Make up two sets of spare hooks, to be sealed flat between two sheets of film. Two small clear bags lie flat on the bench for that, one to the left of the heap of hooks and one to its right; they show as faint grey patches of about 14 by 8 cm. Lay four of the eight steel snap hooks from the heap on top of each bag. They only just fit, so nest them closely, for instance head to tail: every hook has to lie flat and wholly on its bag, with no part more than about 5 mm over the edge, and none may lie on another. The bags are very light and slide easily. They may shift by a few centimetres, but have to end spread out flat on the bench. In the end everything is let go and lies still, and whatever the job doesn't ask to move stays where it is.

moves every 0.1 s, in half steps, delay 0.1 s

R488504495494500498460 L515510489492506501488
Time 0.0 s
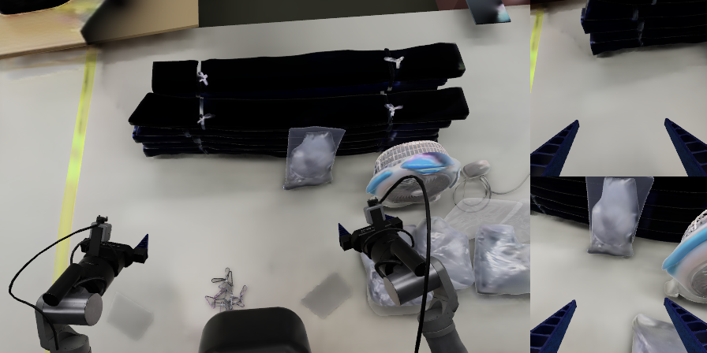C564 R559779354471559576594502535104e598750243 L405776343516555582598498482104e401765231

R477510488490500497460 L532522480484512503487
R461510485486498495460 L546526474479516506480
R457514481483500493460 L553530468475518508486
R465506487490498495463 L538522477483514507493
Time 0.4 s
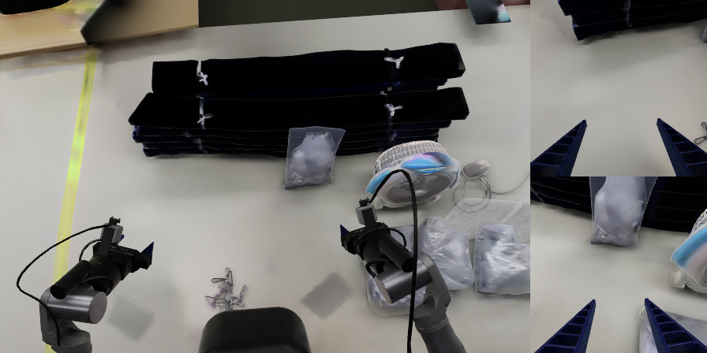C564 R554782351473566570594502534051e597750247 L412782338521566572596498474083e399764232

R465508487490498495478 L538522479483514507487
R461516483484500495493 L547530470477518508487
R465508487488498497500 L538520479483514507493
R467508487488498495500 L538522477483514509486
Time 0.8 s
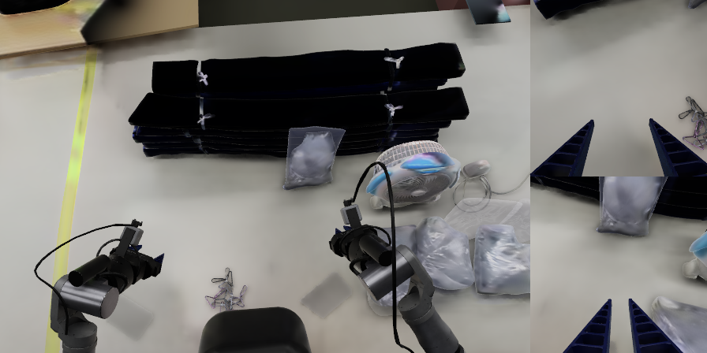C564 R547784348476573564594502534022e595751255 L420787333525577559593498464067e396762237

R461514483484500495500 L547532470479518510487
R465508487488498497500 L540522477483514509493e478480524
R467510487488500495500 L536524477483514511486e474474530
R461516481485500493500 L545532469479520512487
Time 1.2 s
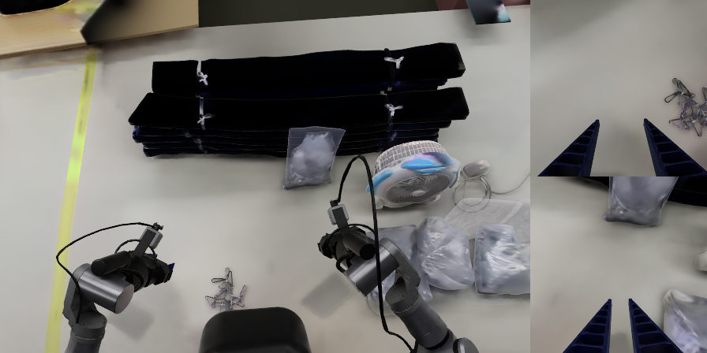C564 R540787345480581555594502533022e592751263 L429793327524586544589499454048e394759244

R465510485488498495500 L538526475483514509493
R469510488488500497500 L538524477485514511486e487476539
R463516483484500495500e486482551 L547530470481518515487e488472553
R469512488486500495500e496474546 L534524477485516513493
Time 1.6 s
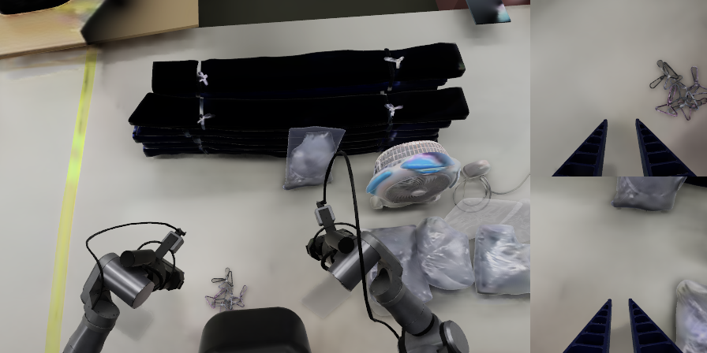C564 R533789342482586548594502533022e587751270 L437799321522592531584498445033e393756251

R473510488487498493500 L536524475485514513486
R465514483485500493500 L547532470481516517487e515482559
R469512488488500497500 L540524477485514511493e504474552
R475510488490500497500e497470536 L525520482489514513500
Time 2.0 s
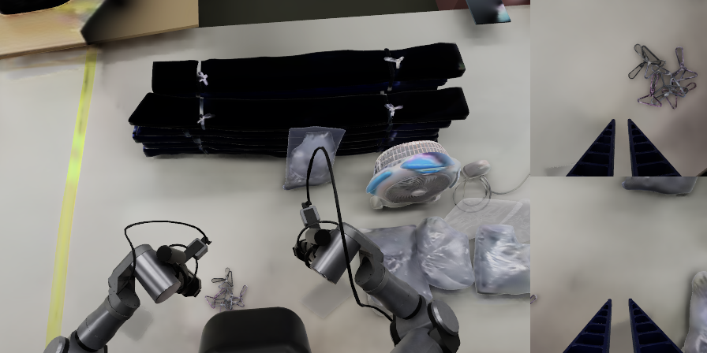C564 R526792338485591538594501533022e583748280 L447805315515598516576499435017e395753262

R475510486488500495500e499460540 L528522480489512513500
R479508492490498493500 L532520480489512509500e517484541
R483508493492500495500 L523516486491510509500e507474539
R487506493e500474520 L510508495495506508500
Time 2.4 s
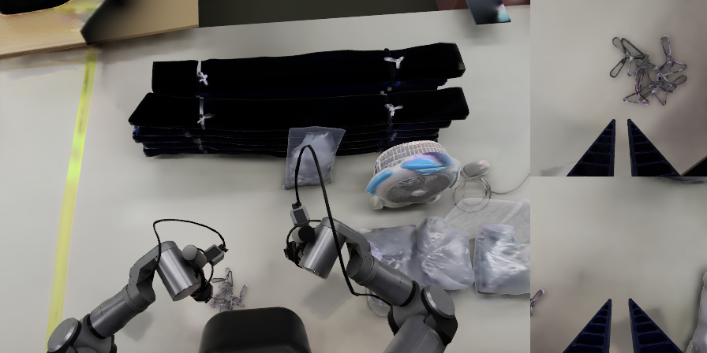C564 R522794336488594531595501533022e582743286 L452809311508599507571500430017e398750269

R490504495496500500500e508466521 L511508493496504506500
R494502498496498498500 L511508491496504506500e502478524
R492504497496500498500 L513508493496504504500e498470528
R492504495e499476518 L504506498498504504500
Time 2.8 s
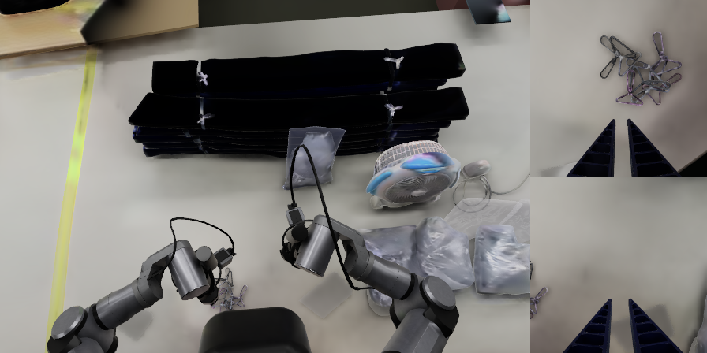C564 R520794335489595529594501533022e581740289 L455810309505600504569499428017e400748273

R492504495496500500500e505470518 L504506496498504504500
R496502500 L508506495498504504500e504478522
R494502500496500498500 L510506495498504504500e502470528
R494502498
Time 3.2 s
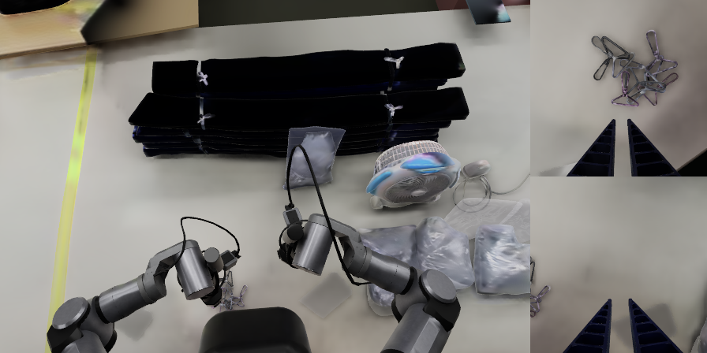C564 R519795334489596527594501533022e581736292 L456811308503600502567499426017e400744277

R496502498e503480510
Re508480507
hold
hold
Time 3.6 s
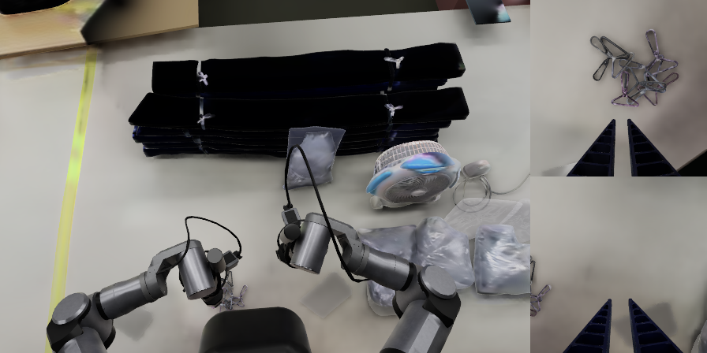C564 R518795334490596526594501533022e581734293 L456812308502600502567500425017e401743279

hold
L515524507
L531550514502500498500
L539560515
L520538506e515504507
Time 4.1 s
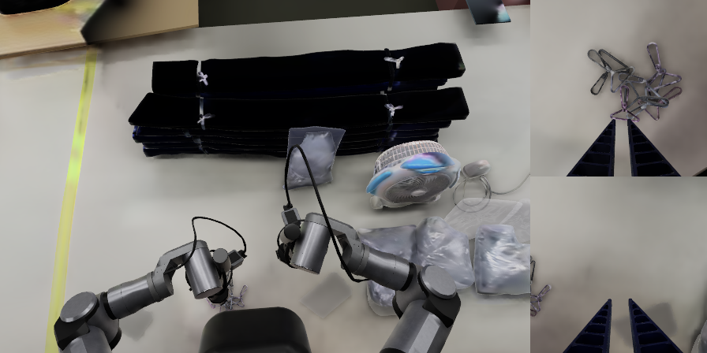C564 R518795334490596526594501533022e581734293 L461820311503600503567501426017e404745279

L504526498e502496504
L498528502
L498526500
L502520496
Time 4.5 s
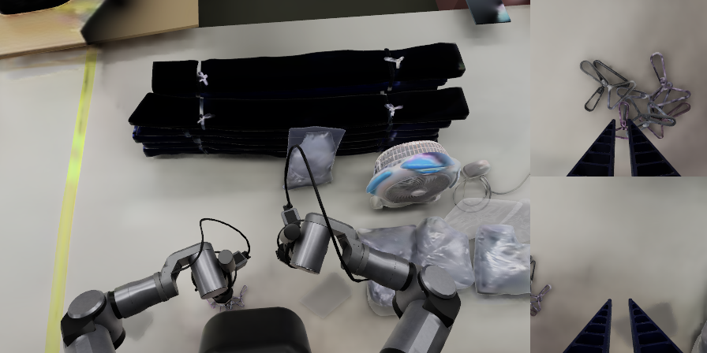C564 R518795334490596526594501533022e581734293 L462824311503600503567501426017e406745280

L502510496500502498484
L502504496500502498484
L500500498500500500492
L500502498500500500492
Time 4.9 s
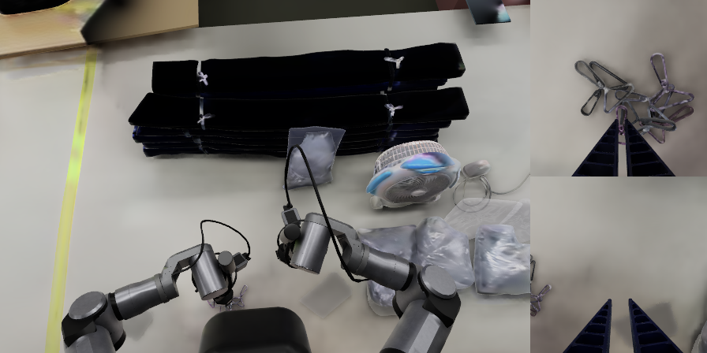C564 R518795334490596526594501533022e581734293 L462826311503600503567500425010e406746279

L500502498500500500492
L502490498
L502480498
L498466500
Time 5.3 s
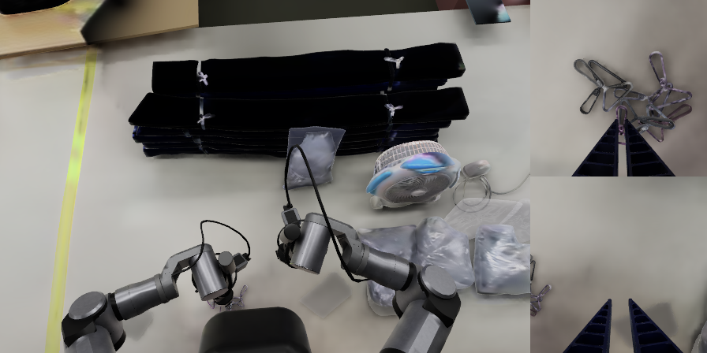C564 R518795334490596526594501533022e581734293 L462824310503600503566500425010e405745280

L494456502
L484454501
L476456498
L484474499e480474504
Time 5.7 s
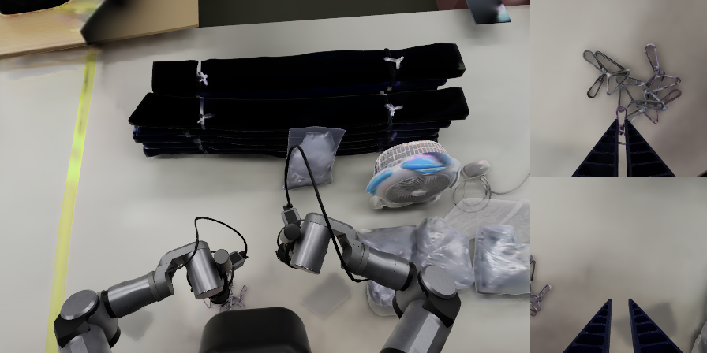C564 R518795334490596526594501533022e581734293 L459816309503600503567500425010e403742280

L498490502e491482507
hold
hold
hold
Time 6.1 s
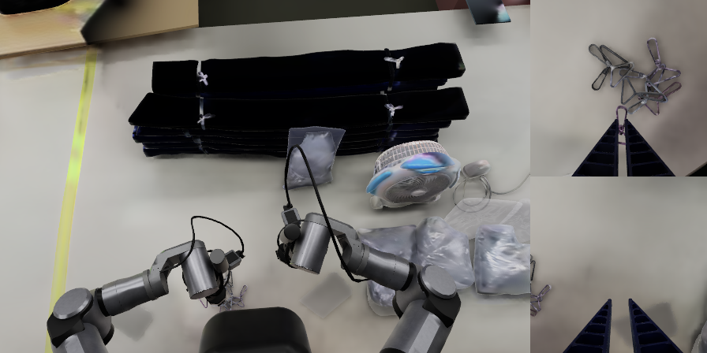C564 R518795334490596526594501533022e580735294 L458815310503600503567500425010e399740280

R483506489498496500500 L474498496500496502492
R466514475496494498500 L449500488502494502492
R454518466494492498500 L433502481502492504492
R453518464494490498500e468496520 L431500479500490504492
R454518466496490498500e468490522 L433498483500490504492
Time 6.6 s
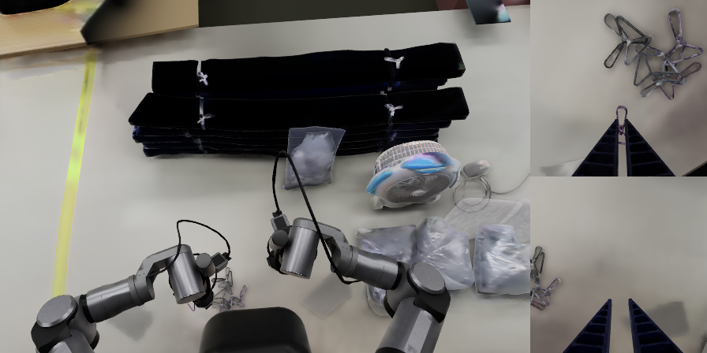C564 R510799328490597522593501537022e575736296 L446815307500600504571503429010e392737275

R454518466496490498500 L433500481500492504492
R453520464494492498500 L433500481500492504492
R453520464494492496500 L431500481500490504492
R452518466496490496500e456494519 L431500481500490504492
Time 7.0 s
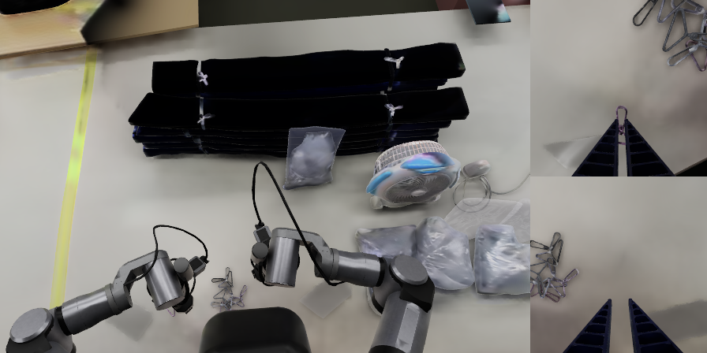C564 R501802322490598518591501542022e568736299 L433815304497600504575505434010e384733268

R454518466496490498500e458488519 L431500479500492504492
R454518468496490498500 L431500479500492504492
R453520464494490496500 L431500479500490504492
R455518464494492496500 L431500481500490504492
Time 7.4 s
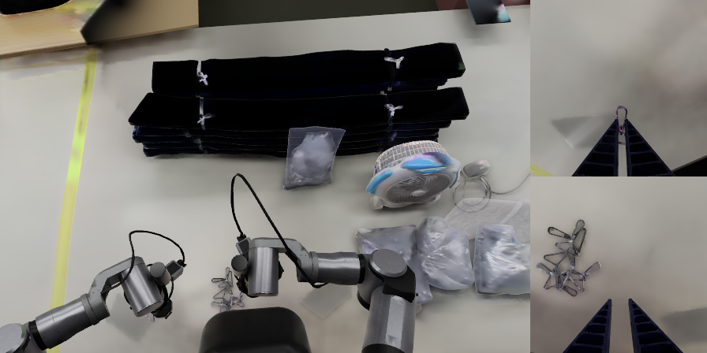C564 R491806314491599514587501548022e559736301 L418815300494600504579507439010e376727260

R456518467496492498500e451496508 L431500481500492506492
R456518467496490498500e451492508 L433500481500492506492
R458516471496490496500 L439500483500492504492
R466514475496494496500 L449500486500494502492
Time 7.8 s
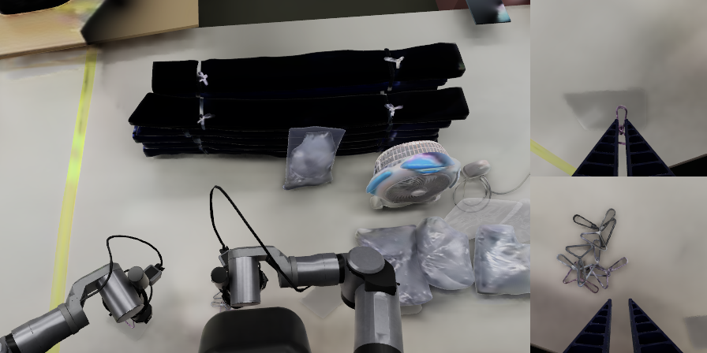C564 R482810307492599510584501554022e549737303 L405814296490599503582510444010e372720253

R473512480498496498500 L457502489500494502492
R485508487 L473502492
R485506489498496498500e481484507 L479500492500496502492
R485506491e479482508 L478500494
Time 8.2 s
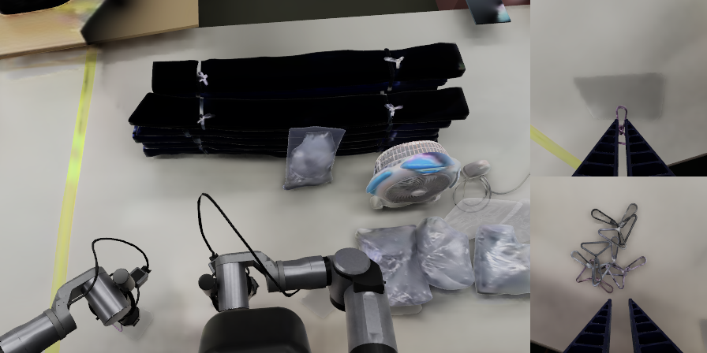C564 R477812303494599508583501556022e543738302 L397814294489599503584511447010e370715249

R487504493 L478500494498498502492
R491504491498498500500 L482500495
R489502493 L486500497500498502492
R490502493500496500500 L486500497
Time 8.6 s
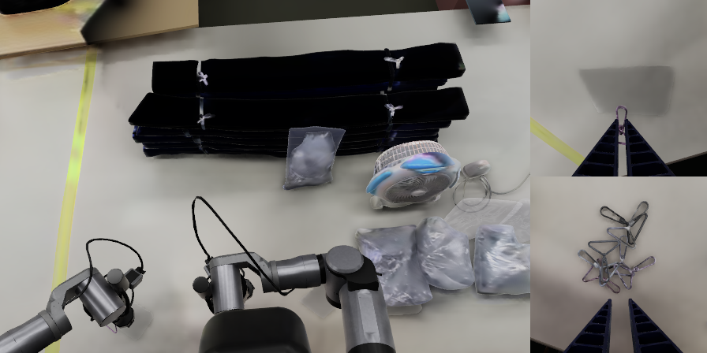C564 R475813302494600507582500557022e540736303 L394814293488599502584511448010e369714248

R489502491e486488505 L486500497
R490504493e486486505 L486500497500498502492
R494502498 L490500497
R496502496 L492500497
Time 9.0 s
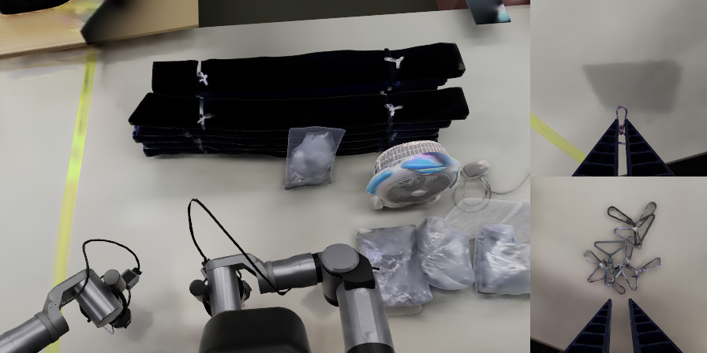C564 R473814301494600508581500558022e538734304 L391814292487599502585512448010e369713247

R496500498 L496500498
L498500500
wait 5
R490518499 L505524518500498500492
R478538498498500498500 L511548535500496500492
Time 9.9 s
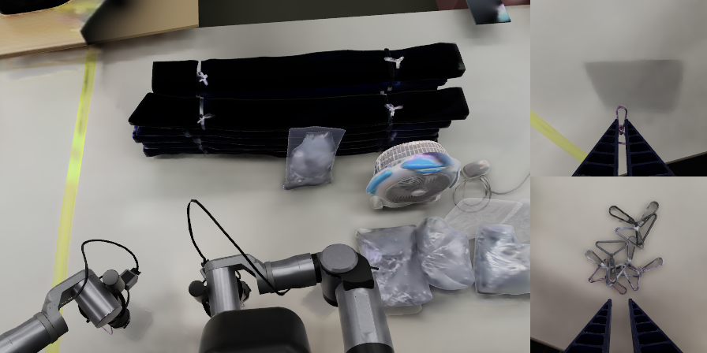C564 R472815301494599508581501559022e536735303 L391816294487599502585513449010e369715248

R484536497 L514540531
R496532500 L505530514
R502534500 L502532506
R504528498 L504528500
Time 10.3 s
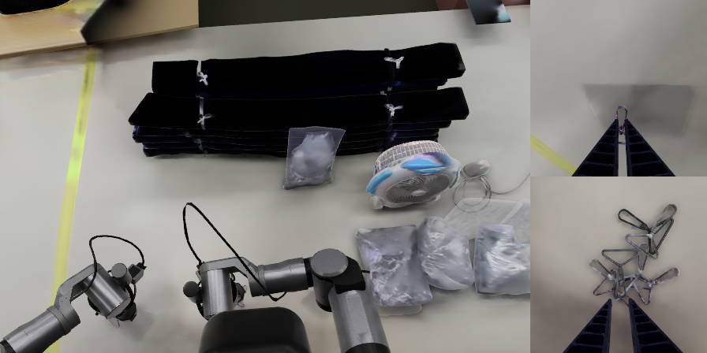C564 R469821300495600507581500558022e533737301 L392823298487599502586513450010e371721251

R504518500 L502518498
R502510500500502500478 L502508498500500498514
R502504498500502500478 L502504498500500498513
R500502498500500500488 L500502498500500500509
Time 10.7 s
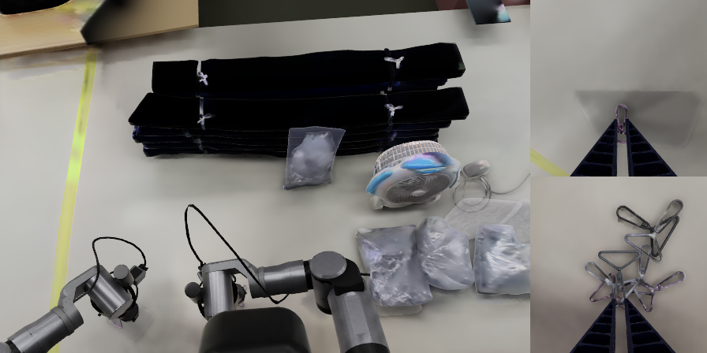C564 R470824301495600507582500558013e533739300 L392826297487599502586512450021e372724251

R500502498500500500488
R502502498500500500488
hold
R502492498 L502490500
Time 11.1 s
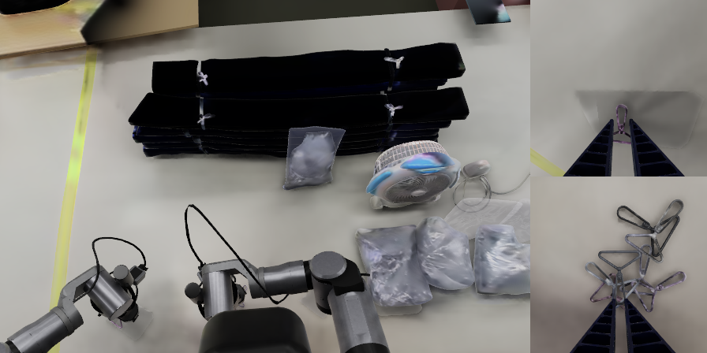C564 R469824300495600507581500558013e533738301 L392826298487599502586512450021e372723251

R502482500 L502480500
R502464502 L502464500
R504454504 L502456500
R514454505 L509450491
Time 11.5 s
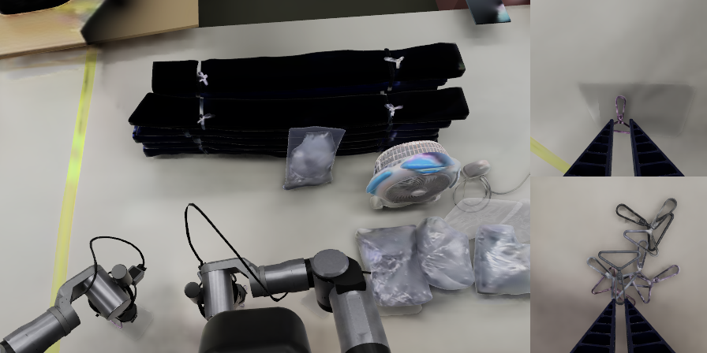C564 R470819300495600506582500558013e534737302 L392822296487599502586512450021e371720250

R524458506e527470518 L513448483
R516474505e517478513 L511468489
R504492504 L504490498
hold
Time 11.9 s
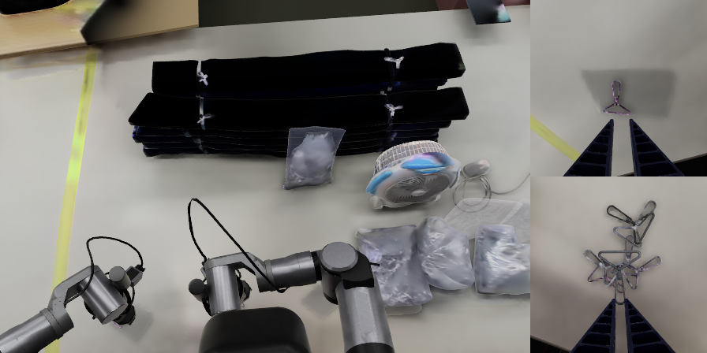C564 R473813301495600507582500558013e538733304 L394814294487599502586512450021e369715249

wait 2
R522500502 L518500503500508498500
R544500503502500504490 L536502507500518498500
R560502503502498506490 L554504508500528496500
R566502499502498506490 L562504509500530494500
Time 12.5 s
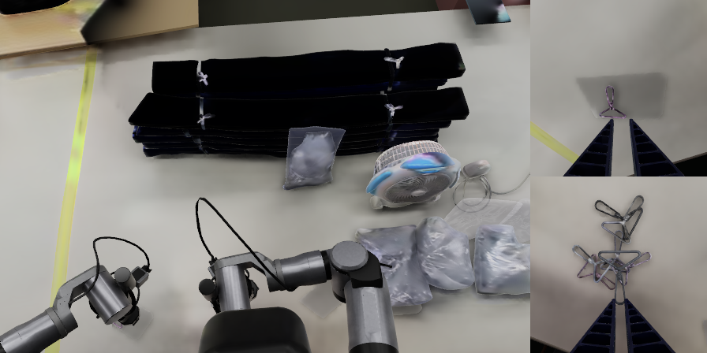C564 R479813302493599508582501558013e545733305 L399814295488599503581511443021e370717250

R554502498 L550502508500524496500
R554502496502498504490 L548502508500524496500
R562500501504498506490 L556504508500528496500
R554502498 L550504508500524496500
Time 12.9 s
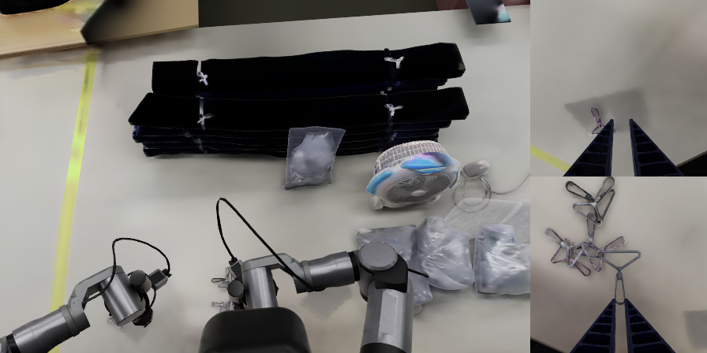C564 R492813302489599510581503559013e559732303 L409815296492600505569509428021e372721254

R552502498502498504490e566502477 L550502508500524496500
R562502501502498506490e581498468 L553502510498528496500
R554502498502500504490 L550502508498524496500
R552500500502498506490 L546502508500524496500e519530518
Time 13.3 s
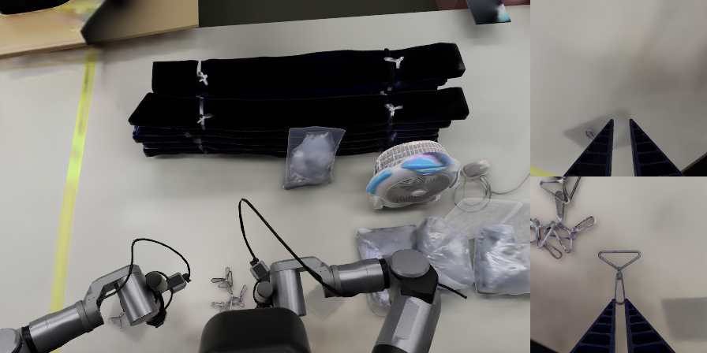C564 R504814302486598511580505559013e575730299 L420815298496600505555507417021e375726259

R562500501502498506490 L554504508500528496500e522534522
R556500502502500504490 L550504506498522496500
R552500500502498504490 L548502508498524498500
R562500503504498506490 L553504510498528498500
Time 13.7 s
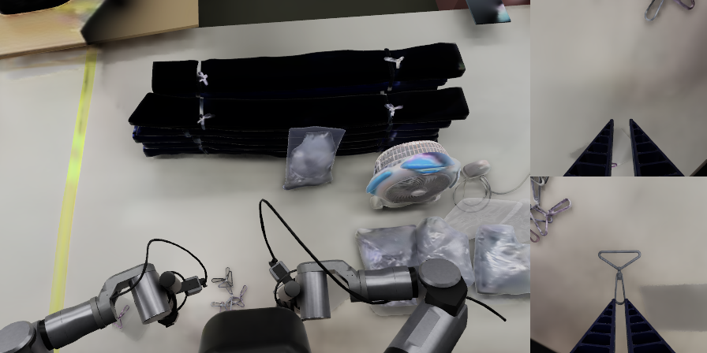C564 R516814303482598512579507561013e588726292 L429816299499600505539505408021e379731263

R554502502 L548502508498524496500
R554502500502500504490 L543502509498522498500
R562500503504498506490 L554504508498528498500
R556502502 L548504508498524496500
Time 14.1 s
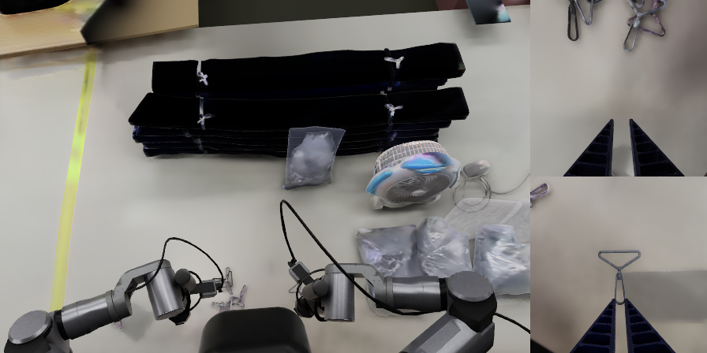C564 R530814304478596514578509562013e599718283 L441816301503600503518503402021e385734269

R548502500502500502490e531478458 L540502507498520498500
R546502500502500504490e529476458 L540502507498520498500
R544502501 L538502505498518498500
R536500503500500502490 L528502504498514500500
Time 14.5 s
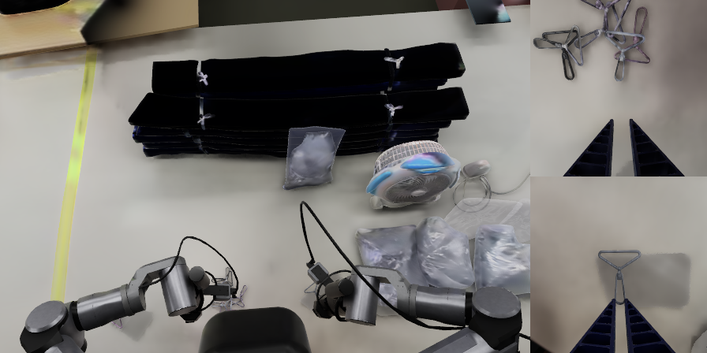C564 R538815303476596515578510562013e605713275 L448817302504600502506501400021e390736273

R524500502 L520502504500510500500
R522502502502500502490 L516502503500508498500
R518502501 L516502503500508498500
R522502500 L516500503500506500500
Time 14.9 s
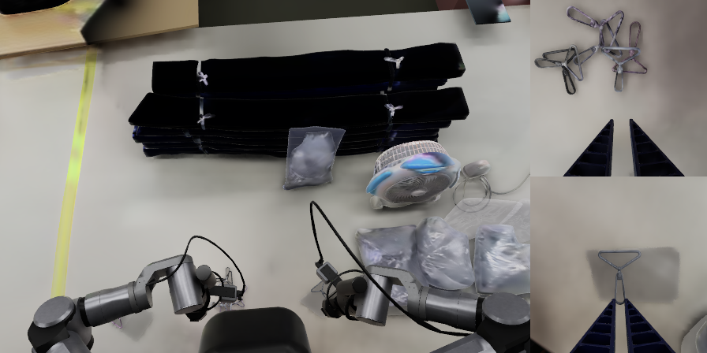C564 R543814304474595516577511563013e608709272 L452817302505600501499501400021e393737276

R516502501 L514500503498506500500
R514502501 L512500503498506500500
R514502501 L512502503500506500500
R514500501 L512502501500506500500
